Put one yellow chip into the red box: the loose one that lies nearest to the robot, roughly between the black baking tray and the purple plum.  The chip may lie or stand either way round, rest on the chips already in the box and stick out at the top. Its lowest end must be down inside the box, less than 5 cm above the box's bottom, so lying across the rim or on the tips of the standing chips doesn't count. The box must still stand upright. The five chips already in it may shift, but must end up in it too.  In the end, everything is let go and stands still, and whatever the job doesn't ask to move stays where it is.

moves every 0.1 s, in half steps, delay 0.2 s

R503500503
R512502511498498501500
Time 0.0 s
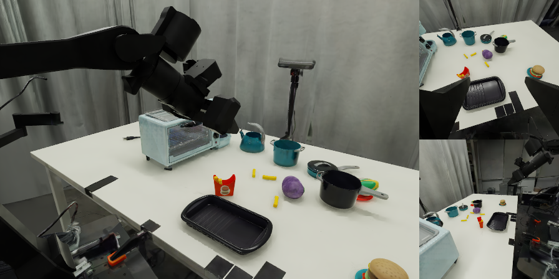C521 R510537375562562548561499421087

R523508520494494502500
R535512533492490502500
R545520545491488505500
R555526553491486505500
R565536558491484505500
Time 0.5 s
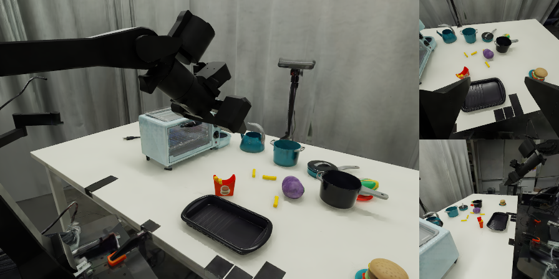C521 R515539380559565548565497424086

R571548563489482505500
R574562566488482508500
R576572567488480508500
R576586567490478507500
R573598562492478507500
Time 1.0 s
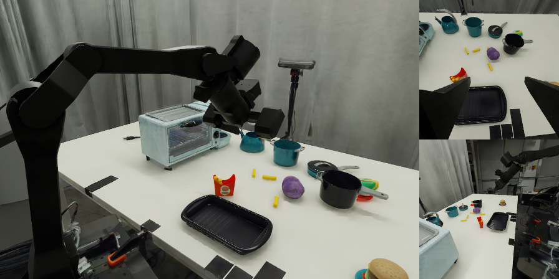C521 R532552396548573549575495434086

R569608557492478507500
R563614552492480507500
R553618547492480507500
R545618541493482506500
R539614532495482506500
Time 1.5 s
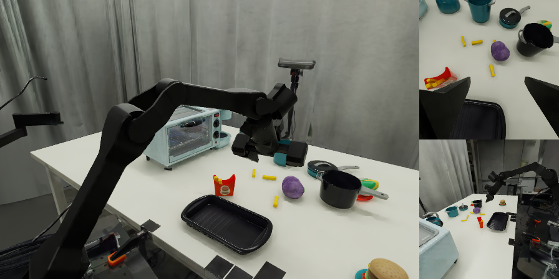C521 R549579410533580550586496450086

R530606524497484505500
R522592518497486505500
R517576514497490505500
R509556508499494502500
R504532505
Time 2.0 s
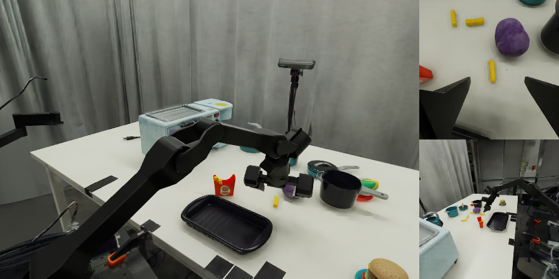C521 R556606416522583551592499462086

R502514501
hold
hold
hold
hold
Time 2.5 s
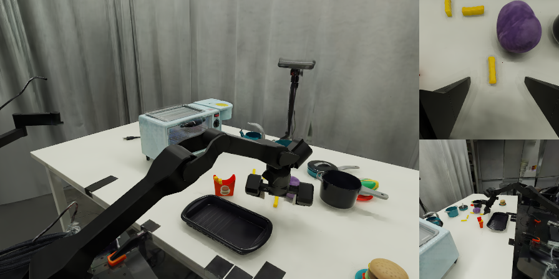C521 R557612417520584551593499464086

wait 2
R497500505500498500460
R496502507501498502460
R496504507499500502473
R496504507498500501495
R498502507498500501510
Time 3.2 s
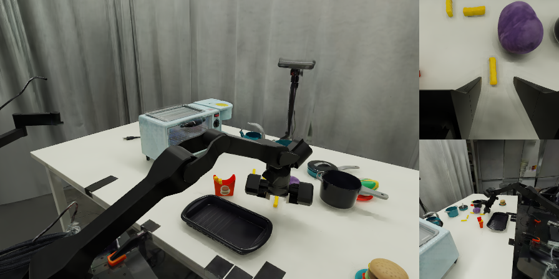C521 R557613418520584551594500465043

R499504504
R499506504500502500489
R500508500500502500489
R500510500
R502506499500500500505
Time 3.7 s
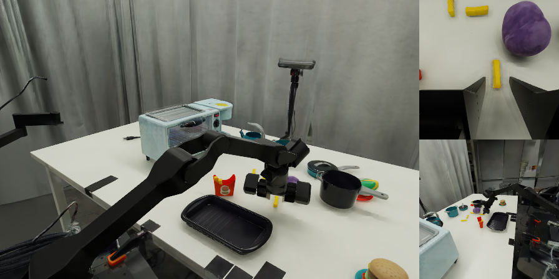C521 R556614419519584550594500465033

R502510499
R502508499
R502510499
R501510502
R502510499
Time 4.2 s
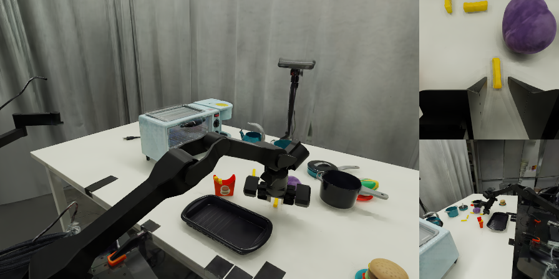C521 R556616419519584550594500465033

R502510499
R502510499
R499508498
R502508499
R500500500
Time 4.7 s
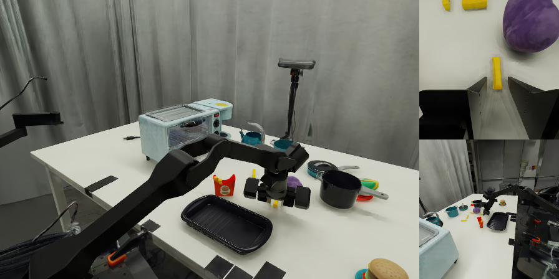C521 R556617420519584550594500465033

R500500500
R498506501
R498504501
R498504499500500500487
R499502498500500500487
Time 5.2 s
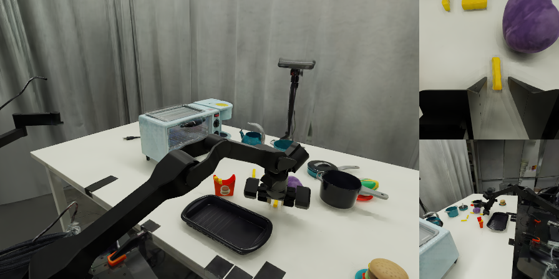C521 R557617420519584551594500465033

R501504498500500500476
R505500494500502500486
R499504498498500501490
R500502500498500501492
R500500500500500500492
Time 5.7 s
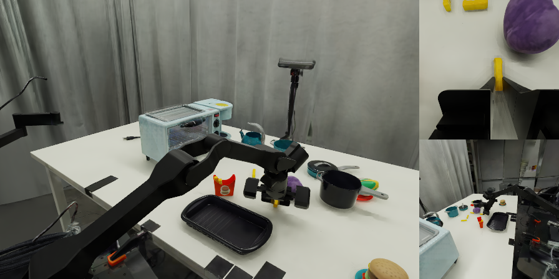C521 R556617420519584551594500465009

R498502501500500500492
hold
hold
hold
hold
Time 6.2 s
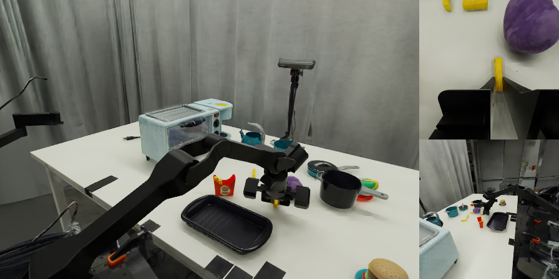C521 R556617420520584551594499465009

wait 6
R496478501499496498492
R492456502498490494492
R491452505495482483492
R494452508493476475492
R490462509492472471492
R488466508490470472492
R486466508490470472492
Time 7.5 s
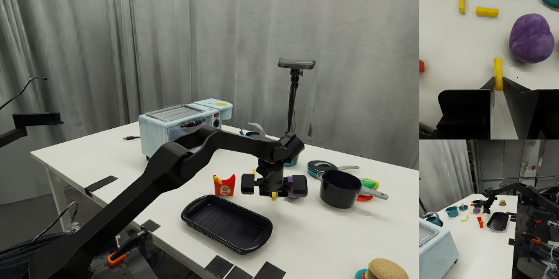C521 R554611421522585549597488478009

R488466508490470472492
R483464511490470472492
R482466509490470474492
R482470509490470474492
R481470512490470472492
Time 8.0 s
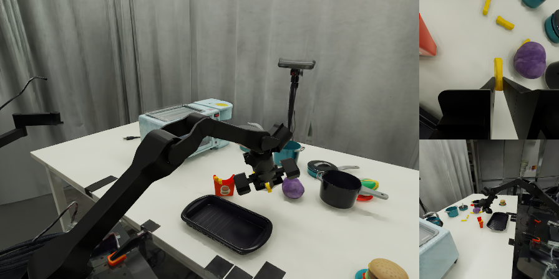C521 R549605422528584547594466507009

R479470513488470472492
R481470512490470472492
R481472512490470474492
R479474513488470474492
R478474511488472472492
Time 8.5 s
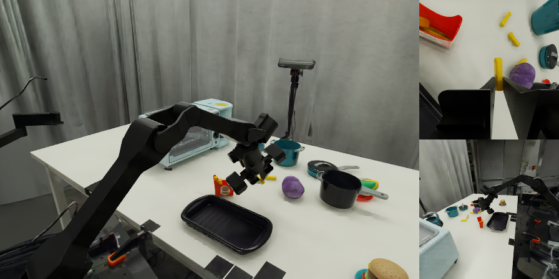C521 R544599425533582547579449535009

R479474513488472472492
R488480510493482483492
R488482508493482483492
R484480509491478478492
R490480507495482483492
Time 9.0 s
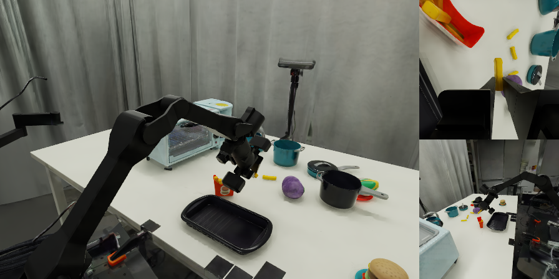C521 R539596427537580546558441556008

R486484510493482483492
R486480508489478478492
R479478513486470473492
R479480513486470473492
R490484507493484483492
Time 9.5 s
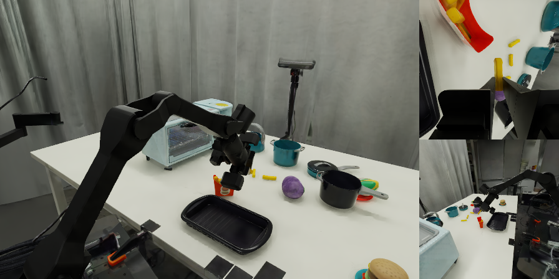C521 R534593429541578547536439571008

R490486507493484483492
R486486508490480480492
R490486507493484483492
R492486507493484483492
R492486507492482479492
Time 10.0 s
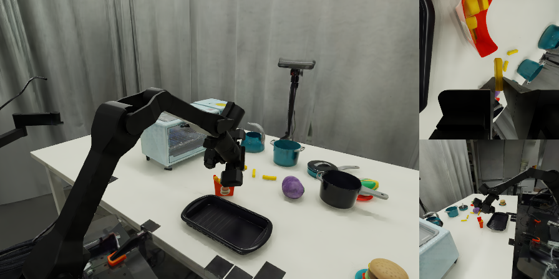C521 R530592431545576547511443581008

R492484507492482481492
R490488507491484482492
R492488507491484482492
R493486506491484482492
R493490506495490489492
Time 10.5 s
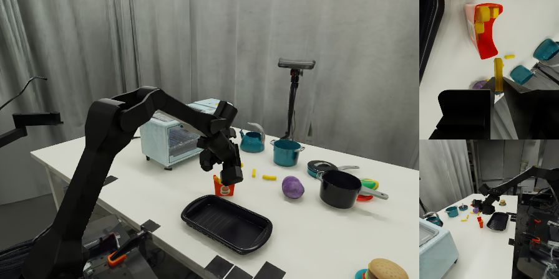C521 R527590432548573548492450586008

R497490503495492489492
R497488503494488485492
R493488506493484483492
R493490506494488487492
R493488506494488485492
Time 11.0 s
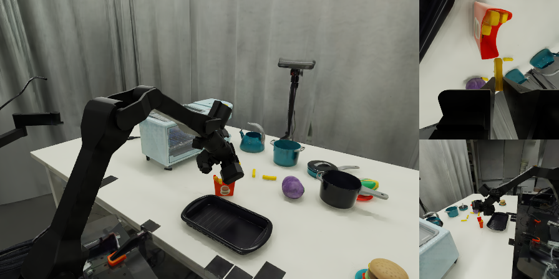C521 R526590433551572548476458588008

R495488504491486482492
R493488506490484480492
R499488504494490487492
R497490505492488486492
R497488505487484479492
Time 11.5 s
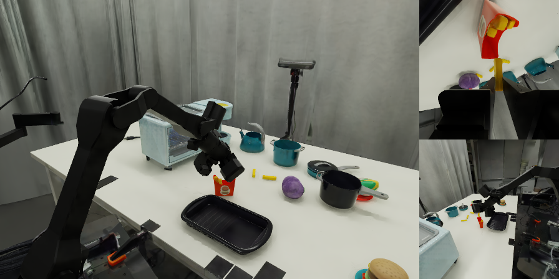C521 R524589434554569548461470587008

R497490503490486480492
R497488505490484480492
R497488505484482475492
R497490503482482474492
R497492503485484477492
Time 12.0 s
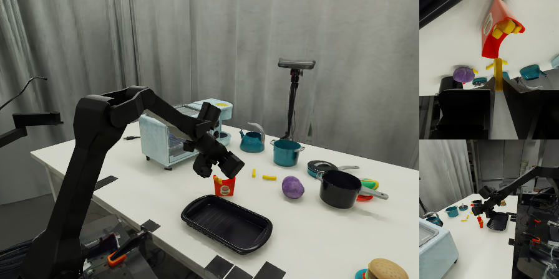C521 R522589435558566549447485583008

R501490502494492487492
R503486503500496494492
R503488503
R502490501
R502490501
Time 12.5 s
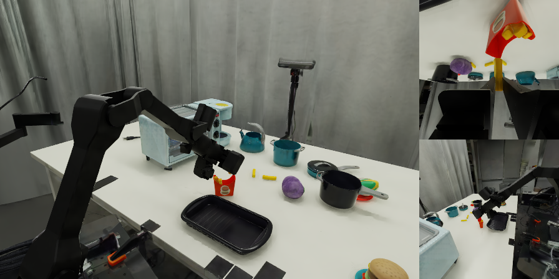C521 R522589435561563548438500578008

R501492502
R501494502
R502496499
hold
hold
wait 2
